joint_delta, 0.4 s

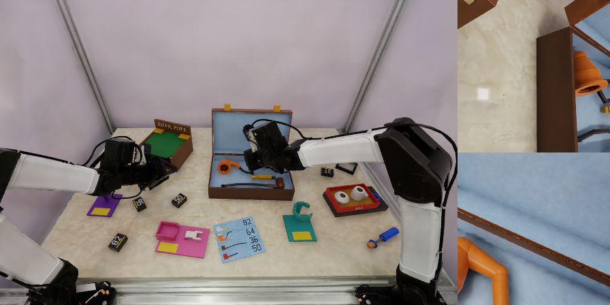R joints 43 115 77 -2 17 8, 424 -60 113, 74 29 -61, 42 -90 8, 31. L joints -18 87 35 17 24 -47, 351 213 105, 59 -61 -53, -1 -66 75, 42. Camera -172 28 638, 76 -1 -65, -1 -100 1

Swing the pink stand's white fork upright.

R521483400593455460501 L441508547372455598504
